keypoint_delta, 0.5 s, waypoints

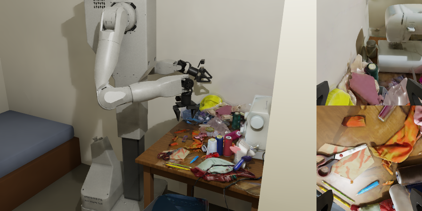R 155 696 1700, -1 100 3, 94 0 34, 89. L 342 565 2064, 90 35 -26, -28 2 -96, 90. Base. Camera 894, 0 34 94, 100 0 0

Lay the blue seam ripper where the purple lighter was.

R485443539515500461482500534 L500500500501500504499501496 B500500500
